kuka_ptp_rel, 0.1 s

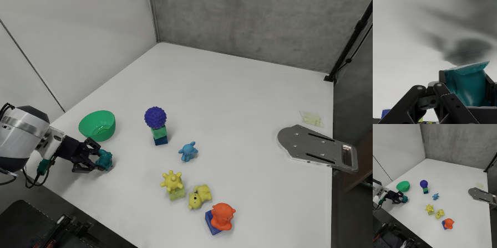R joints 56 47 -17 -125 -52 147 158, 424 186 37, 30 -57 -76, 90 44 1, 47. Camera 225 -302 661, 60 34 -73, 44 -90 -5

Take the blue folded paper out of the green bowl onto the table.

PTP_REL {A1 0.12, A2 0.02, A3 -0.12, A4 -0.05, A5 0.08, A6 0.08, A7 -0.04}
GRIP(8.0)
